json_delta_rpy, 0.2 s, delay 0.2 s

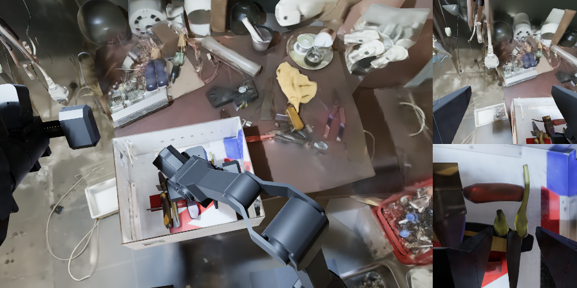R 313 -34 47, 35 -18 -92, 5 -98 21, 47. L 355 222 391, 78 -1 -63, 1 -100 3, 86. Camera 67 -21 866, 39 -5 -92, -14 -99 0

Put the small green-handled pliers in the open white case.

{"right": {"position": {"x": -0.1, "y": 0.6, "z": 4.9}, "rotation": {"roll": 0.0, "pitch": 0.0, "yaw": -0.2}, "grip": 0.57}}
